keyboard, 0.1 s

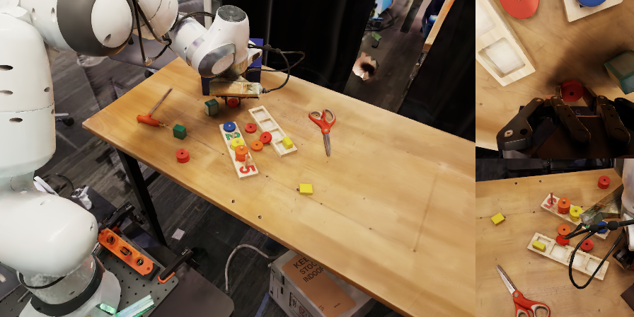R -16 682 854, 1 97 24, -100 -1 6, 35. Camera 698, 0 75 67, 100 0 0

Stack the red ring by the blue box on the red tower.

> r6 x35
